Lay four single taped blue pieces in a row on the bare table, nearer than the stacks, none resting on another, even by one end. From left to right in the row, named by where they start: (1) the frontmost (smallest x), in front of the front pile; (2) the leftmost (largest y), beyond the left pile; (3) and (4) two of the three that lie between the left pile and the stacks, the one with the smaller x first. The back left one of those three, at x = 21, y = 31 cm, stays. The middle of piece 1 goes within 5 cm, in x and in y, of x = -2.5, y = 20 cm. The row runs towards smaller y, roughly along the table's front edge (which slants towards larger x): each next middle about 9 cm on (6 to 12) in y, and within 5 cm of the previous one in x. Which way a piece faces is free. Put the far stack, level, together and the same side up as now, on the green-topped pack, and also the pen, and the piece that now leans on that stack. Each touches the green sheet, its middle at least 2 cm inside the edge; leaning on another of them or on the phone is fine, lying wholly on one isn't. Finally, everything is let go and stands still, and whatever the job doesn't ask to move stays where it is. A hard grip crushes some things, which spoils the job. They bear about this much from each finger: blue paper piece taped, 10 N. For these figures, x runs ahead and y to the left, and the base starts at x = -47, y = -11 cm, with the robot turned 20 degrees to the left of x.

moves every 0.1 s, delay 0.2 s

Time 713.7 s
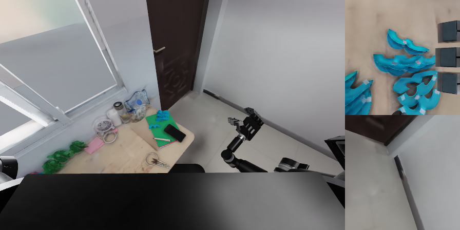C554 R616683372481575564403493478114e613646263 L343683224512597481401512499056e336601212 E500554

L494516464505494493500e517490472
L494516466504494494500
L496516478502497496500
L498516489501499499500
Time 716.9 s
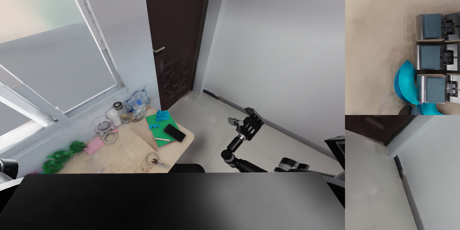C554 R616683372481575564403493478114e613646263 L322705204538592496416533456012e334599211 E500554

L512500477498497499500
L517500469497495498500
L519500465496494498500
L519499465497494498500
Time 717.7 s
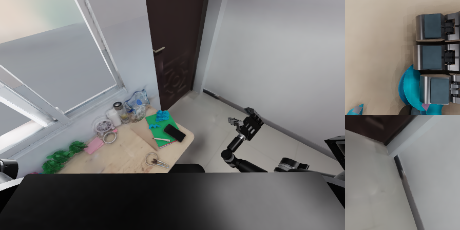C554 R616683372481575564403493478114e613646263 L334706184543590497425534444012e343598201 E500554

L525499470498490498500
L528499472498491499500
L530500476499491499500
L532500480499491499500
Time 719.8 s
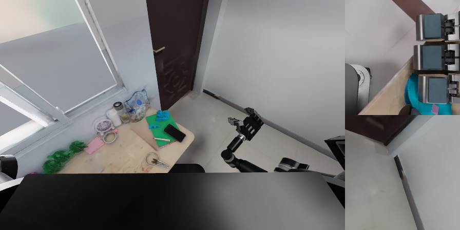C554 R616683372481575564403493478114e613646263 L385705174543590501435532431012e379607188 E500554

L527500529
L527500530500503500500
L526500530500505499500
L525500531501506499500
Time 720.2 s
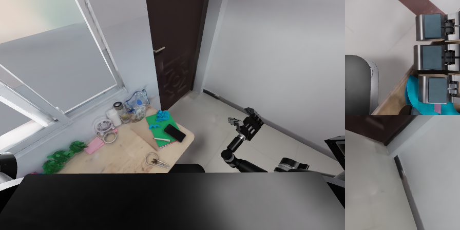C554 R616683372481575564403493478114e613646263 L395705185543590500432532434012e385612191 E500554

L525500531500507500500e513517514
L524500532500507500500e513517515
L523501534501506499500
L521501535501506499500
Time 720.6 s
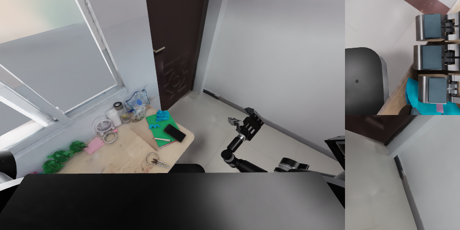C554 R616683372481575564403493478114e613646263 L407705200543590494425532442012e391619196 E500554

L519500535500506500500
L517500536500506500500
L516500537501505500500e510509510
L516500537501505500500e511506508
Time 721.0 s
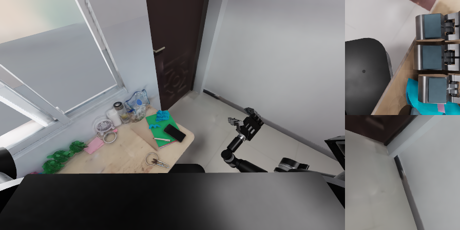C554 R616683372481575564403493478114e613646263 L416705214543590489420532449012e396624203 E500554

L516500536501505500500
L511500526501504499500
L507500517
L503500508e505498497
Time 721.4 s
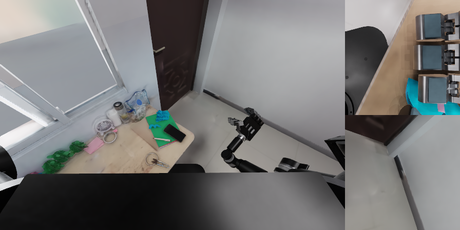C554 R616683372481575564403493478114e613646263 L421705227542590487417532454012e399628207 E500554

L501500503e504496494
hold
hold
hold
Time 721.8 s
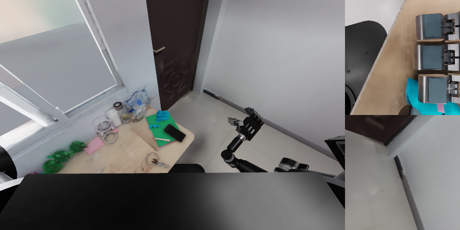C554 R616683372481575564403493478114e613646263 L422705230543590487417533456012e400628207 E500554

L499492499500501500515
L497484499500501500515
L497480500500500501511
L498479501500500500507e500487484
L499481501e502483479
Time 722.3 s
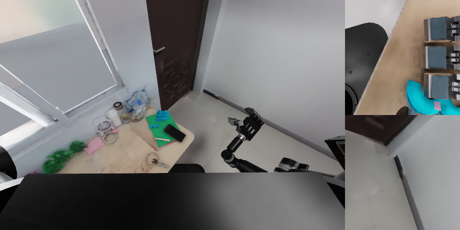C554 R616683372481575564403493478114e613646263 L422700230542590486416533456033e399626205 E500554

L499483499
L490478497501499502518
L480473494500499503518e489481480
L461484489499498504500e477476476
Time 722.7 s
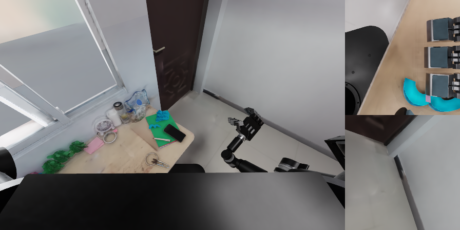C554 R616683372481575564403493478114e613646263 L421692230542590487416533456040e397622200 E500554

L445495483499498506500
L437499481498498507500
L432500480498497507500e458476487
L431500480498498507500e460471486
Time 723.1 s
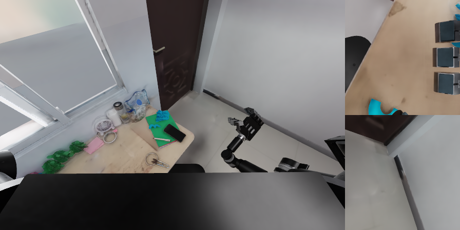C554 R616683372481575564403493478114e613646263 L403687225536592486415526454051e387614193 E500554

L432499478498498507500
L440499481498498506500
L448500484498498506500
L465501490499499504500e484487498
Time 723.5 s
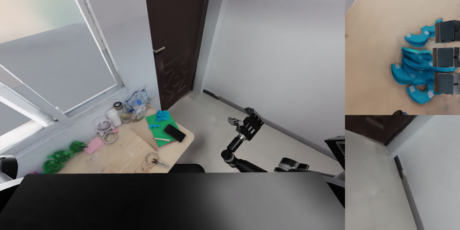C554 R616683372481575564403493478114e613646263 L371686215526595485415515449051e369604189 E500554

L479500493e492489497
L491500496
L498500499
hold
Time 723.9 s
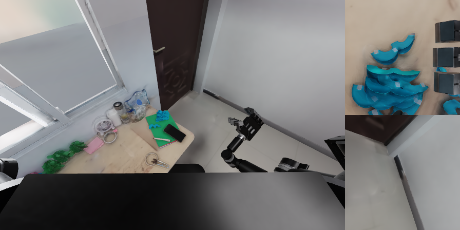C554 R616683372481575564403493478114e613646263 L360686212523596485415512448051e362600189 E500554

hold
L499501497501494501492
L499502493502489500492
L499503486504479499500
L498504480506470500500
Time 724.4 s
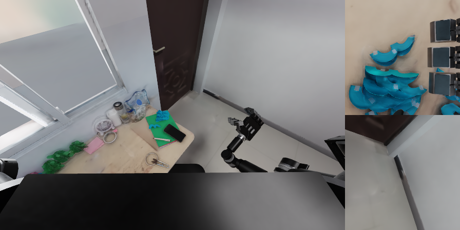C554 R616683372481575564403493478114e613646263 L360687211524596488420513442043e364600188 E500554

L498505477506467500500
L500506477506467499500
L499506477506467499500
L499505477506466499500
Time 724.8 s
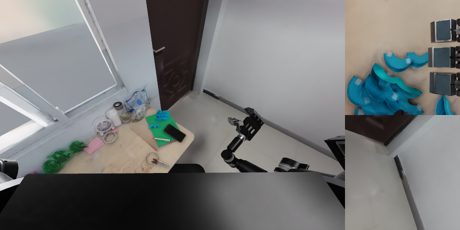C554 R616683372481575564403493478114e613646263 L359689203525597507450519415042e369599185 E500554

L499506478507468499500
L500508479507470499500
L500511486504480499500e501501499
L501514494501491500500e496508504
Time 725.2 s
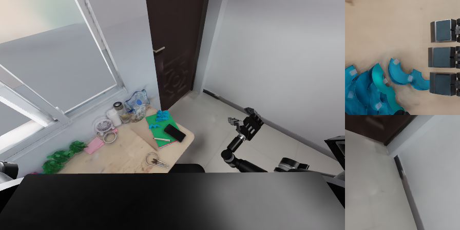C554 R616683372481575564403493478114e613646263 L359691194517595528496529404042e375597182 E500554

L500509498
L500502500
hold
hold
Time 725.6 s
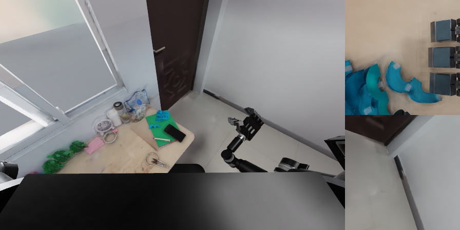C554 R616683372481575564403493478114e613646263 L359695191513594532509531405042e376598182 E500554

L500505500
L500510500
L500511501
L500510501
L501509502500500500485
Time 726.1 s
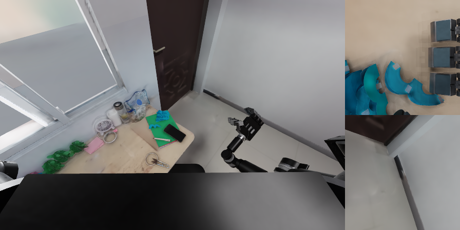C554 R616683372481575564403493478114e613646263 L359698191513594532509531405042e376599182 E500554

L501509504500500500485
L501512505500500500488e495510507
L501514505500500499485e495511508
L501511503
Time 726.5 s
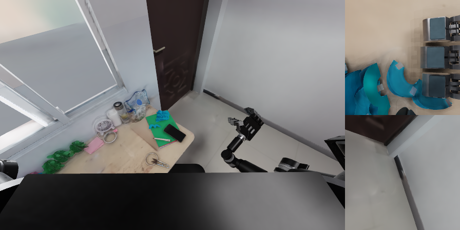C554 R616683372481575564403493478114e613646263 L359702192513594532509531405019e377603184 E500554

L500507500
L504503495501504499500
L508500490501509499500
L514500483500518497500
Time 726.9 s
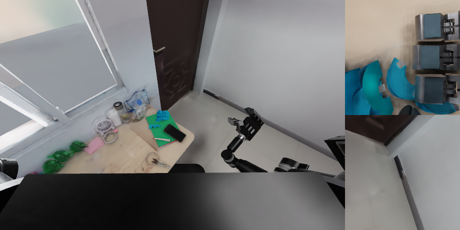C554 R616683372481575564403493478114e613646263 L359706193514593533507533406011e376604185 E500554

L518500478499524496500
L519500480499529496500
L520500482499532496500
L518500487500532497500
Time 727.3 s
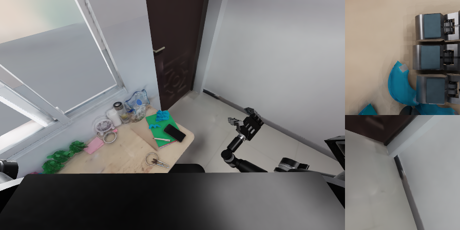C554 R616683372481575564403493478114e613646263 L366706185528592526477532408011e376599183 E500554

L516500491500531498500e503503502
L512500495499522499500e502505503
L508500498500514499500
L503500499500507500500
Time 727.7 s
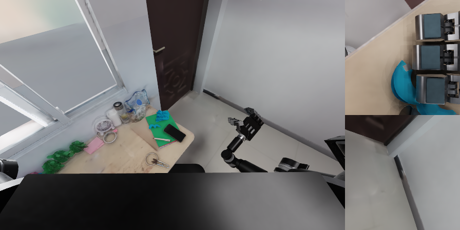C554 R616683372481575564403493478114e613646263 L372705180538592511444533424011e378597182 E500554

hold
hold
hold
hold
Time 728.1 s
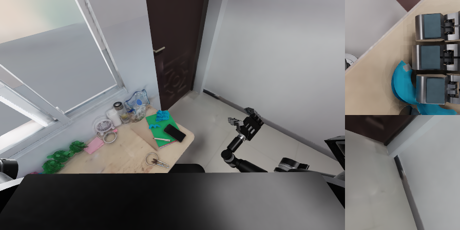C554 R616683372481575564403493478114e613646263 L374705179540592507438533429011e379598183 E500554

L506500502500501500500
L512500505500503499500
L523501510500506499500
L531500514499509499500
L535500518498509498500
L534500520498509498500
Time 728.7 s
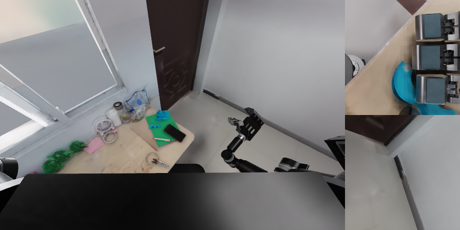C554 R616683372481575564403493478114e613646263 L383705183541591503432533435011e383600183 E500554

L533500522498508498500
L532500524498507498500
L528499527497506497500
L526499530497506497500e501516510
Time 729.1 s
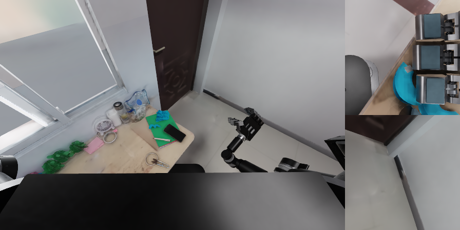C554 R616683372481575564403493478114e613646263 L397705192544590493425532442011e388605185 E500554

L516500535498506498500e494518513
L507500539497506498500
L499500539498505498500
L494500538499505498500
